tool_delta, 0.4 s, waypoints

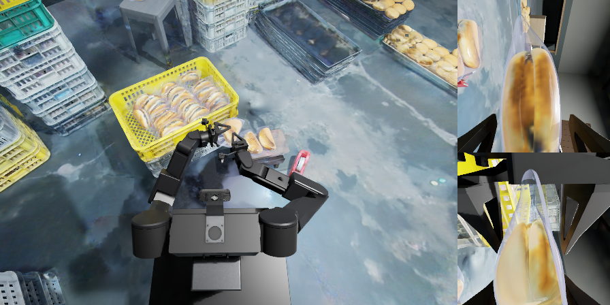R 19 976 590, -33 5 94, 11 -99 9, 42. L -9 977 620, 94 12 32, 10 -99 9, 69. Camera 1445, 0 89 46, 100 0 0

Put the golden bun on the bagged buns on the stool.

R471500500500501499499 L497501473500499500501
